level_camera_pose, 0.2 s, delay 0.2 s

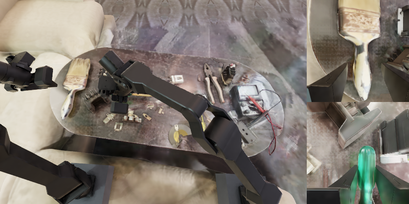R -150 545 304, -43 87 24, 6 -24 97, 18. L -392 480 300, 31 92 25, 95 -31 -4, 45. Camera 590, 0 90 44, 100 0 0
R463636326457587524506476597018 L402620325531592525595469496045

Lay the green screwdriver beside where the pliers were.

R462638327457587524506476597004 L402620325531592525595469496044
